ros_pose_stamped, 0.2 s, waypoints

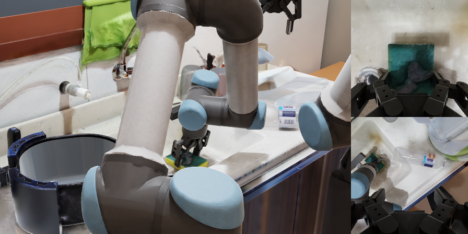R 333 -300 313, 3 0 -100, -65 -76 -2, 85. L 495 -140 -89, 24 0 -97, 2 -100 0, 67. Camera -449 796 636, 67 -63 -40, -69 -73 0
right_pose: {position: {x: 0.3333, y: -0.3005, z: 0.3126}, orientation: {x: -0.937, y: 0.349, z: -0.012, w: 0.007}}
right_gripper: {position: 0.0849}
left_pose: {position: {x: 0.4946, y: -0.1402, z: -0.0893}, orientation: {x: -0.993, y: -0.007, z: -0.122, w: 0.001}}
left_gripper: {position: 0.0671}

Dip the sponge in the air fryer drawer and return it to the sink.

right_pose: {position: {x: 0.3332, y: -0.3004, z: 0.3124}, orientation: {x: -0.937, y: 0.349, z: -0.012, w: 0.007}}
left_pose: {position: {x: 0.4952, y: -0.1394, z: -0.0716}, orientation: {x: -0.993, y: -0.007, z: -0.122, w: 0.001}}
left_gripper: {position: 0.0267}
